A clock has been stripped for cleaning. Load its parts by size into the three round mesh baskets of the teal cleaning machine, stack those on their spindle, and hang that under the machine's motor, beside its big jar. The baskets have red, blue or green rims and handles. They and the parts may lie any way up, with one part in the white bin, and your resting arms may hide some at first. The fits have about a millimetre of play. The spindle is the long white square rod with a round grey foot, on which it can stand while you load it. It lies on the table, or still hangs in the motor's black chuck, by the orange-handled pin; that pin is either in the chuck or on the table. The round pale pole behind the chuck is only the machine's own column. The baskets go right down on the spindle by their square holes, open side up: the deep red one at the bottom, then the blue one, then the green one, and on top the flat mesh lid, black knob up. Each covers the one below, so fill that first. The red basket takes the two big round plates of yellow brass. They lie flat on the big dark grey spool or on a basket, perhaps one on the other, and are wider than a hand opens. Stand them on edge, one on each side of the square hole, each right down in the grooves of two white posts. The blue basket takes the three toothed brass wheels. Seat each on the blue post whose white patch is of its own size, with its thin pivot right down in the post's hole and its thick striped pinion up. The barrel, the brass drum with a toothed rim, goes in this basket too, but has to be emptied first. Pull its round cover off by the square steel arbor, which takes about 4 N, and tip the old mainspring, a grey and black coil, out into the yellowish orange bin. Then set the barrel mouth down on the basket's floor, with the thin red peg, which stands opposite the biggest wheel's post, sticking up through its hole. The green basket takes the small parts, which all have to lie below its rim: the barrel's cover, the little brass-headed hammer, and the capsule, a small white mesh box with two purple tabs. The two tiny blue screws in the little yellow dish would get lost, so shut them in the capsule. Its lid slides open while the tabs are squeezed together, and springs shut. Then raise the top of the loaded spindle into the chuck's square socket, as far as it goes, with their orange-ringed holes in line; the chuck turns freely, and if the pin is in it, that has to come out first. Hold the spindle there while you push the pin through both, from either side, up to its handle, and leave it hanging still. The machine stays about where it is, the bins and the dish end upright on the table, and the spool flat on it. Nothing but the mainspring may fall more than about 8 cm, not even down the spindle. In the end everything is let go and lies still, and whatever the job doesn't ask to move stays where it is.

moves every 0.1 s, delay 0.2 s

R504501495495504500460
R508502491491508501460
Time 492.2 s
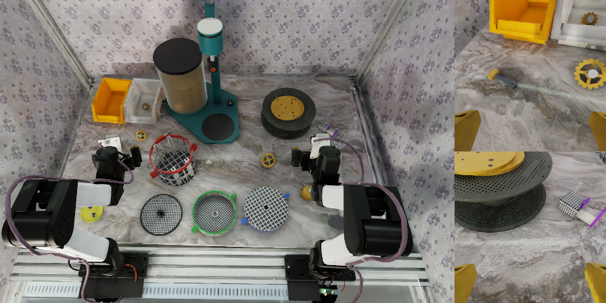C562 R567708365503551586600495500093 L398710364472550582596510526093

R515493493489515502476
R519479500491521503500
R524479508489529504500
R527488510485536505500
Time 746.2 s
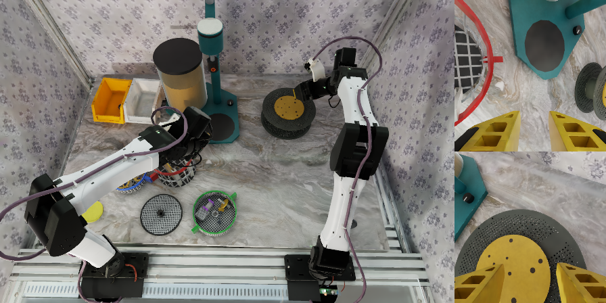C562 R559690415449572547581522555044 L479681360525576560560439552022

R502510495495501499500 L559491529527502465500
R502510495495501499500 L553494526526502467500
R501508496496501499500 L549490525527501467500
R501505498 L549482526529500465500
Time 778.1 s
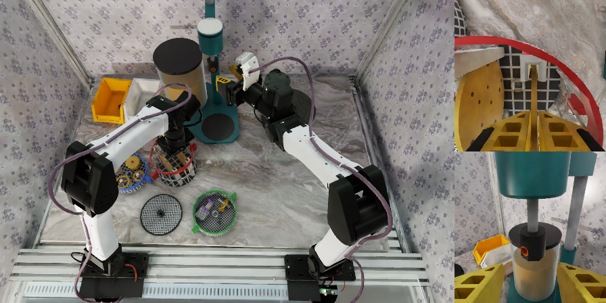C562 R492639387428502569569500572044 L454699358490599510575501566004

L498504495
L498504496
L498504496
L498504496
L498504496
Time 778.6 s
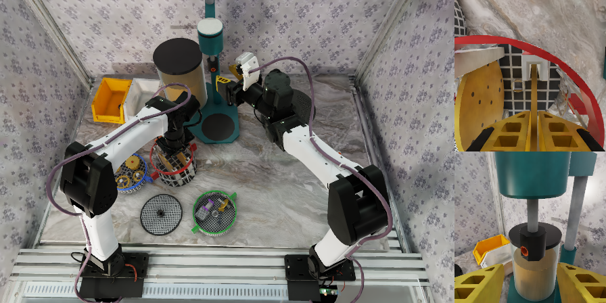C562 R492639387428502569569500572044 L454699357491599510575500566004

L498504496
L498504496
L498504496
L498504496
L498504496499499500514
L498504496499499500508
L498503496500499500505
L499500497
L500497499
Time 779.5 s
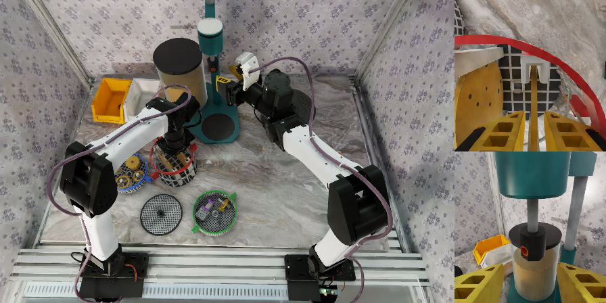C562 R492639387428502569569500572044 L453701357490599510575501566012

L501495500
L501495500
L500495500
L500495500
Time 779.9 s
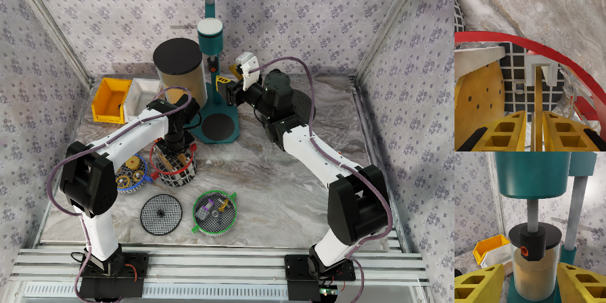C562 R492639387428502569569500572044 L453701357490599510575501566012

L500495500
L500495500
L500496500
L500498500
hold
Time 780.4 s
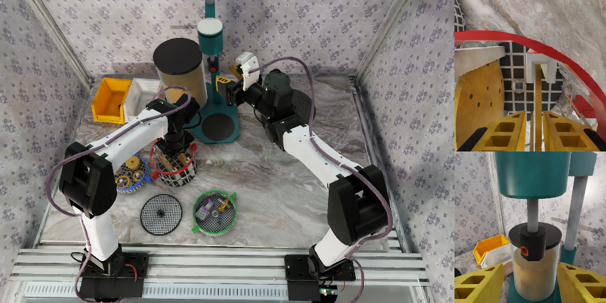C562 R492639387428502569569500572044 L454700357491599511574500567012

hold
hold
R499501502500497500514 L498487494498499501500
R498502504500493499514 L495474489498498501500
R495505511499493499507 L500463491499504499500
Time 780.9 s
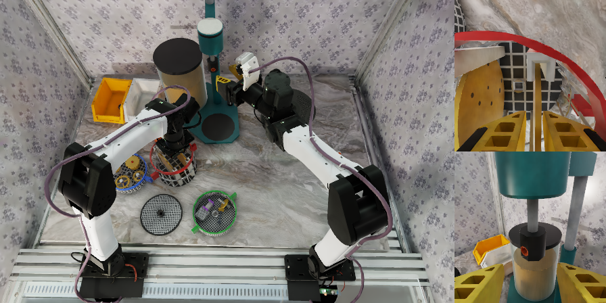C562 R492639387428502569569500572050 L453700357491599511574500567012

R491509518498493498500 L505456495502510497500
R482507521499496498500 L505460495505518494500
R476506520499498499500 L504467492507526491500
R476503517 L498474483507531491500
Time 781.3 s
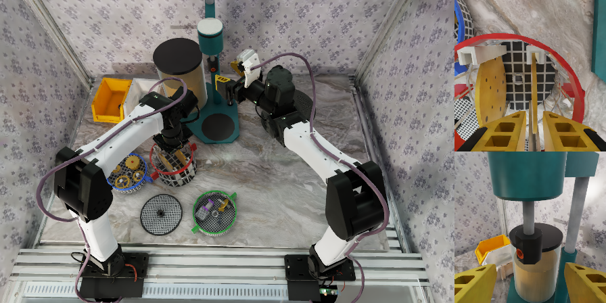C562 R491639390425502566566500575057 L455688357495599516577494563012

R476500516501499500500 L494479479507534491500
R479501512 L497491486505529494500
R484503510499500500500 L500501493503523496500
R490504508 L504507501501516497500
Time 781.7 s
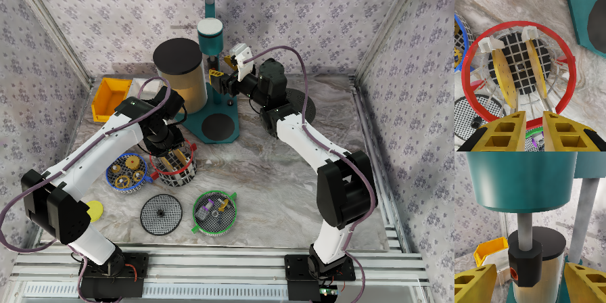C562 R486638394423500564564499577057 L452679348507597522591485539012

R492504507 L505509504500510498500
R492505507 L504504507501506497500
R492506507 L503503507501504497500
R492506506 L502503506500503498500
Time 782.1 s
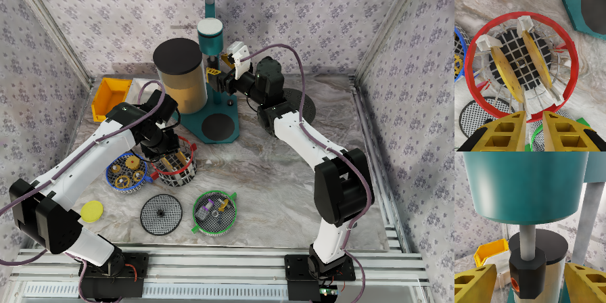C562 R486638395423500564564498577057 L453680346510597521595484528012

R493507505 L502503506
R496506503 L501503505
R499502502 L502504504
L501504503
